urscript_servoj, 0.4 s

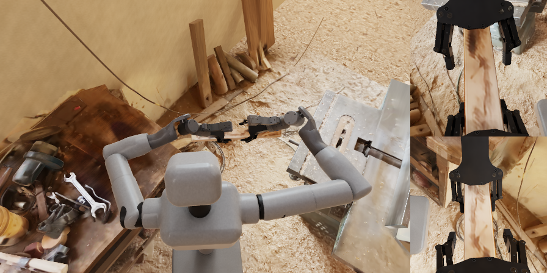R joints -60 97 58 -105 48 1 59, 394 -210 207, 20 74 -64, 96 -1 30, 72. L joints -78 26 79 -103 -49 43 -23, 403 -145 173, 19 -75 -63, -95 1 -30, 50. Camera -184 -20 1183, 50 -1 -87, -5 -100 -2
servoj([-1.0394, 1.7016, 1.0060, -1.8404, 0.8317, 0.0181, 1.0360]) # right
rq_move(0) # right
servoj([-1.3542, 0.4622, 1.3707, -1.8036, -0.8560, 0.7527, -0.4085]) # left
rq_move(80) # left

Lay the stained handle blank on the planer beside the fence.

servoj([-1.0687, 1.7220, 0.9868, -1.8321, 0.8260, -0.0067, 0.9982]) # right
rq_move(223) # left
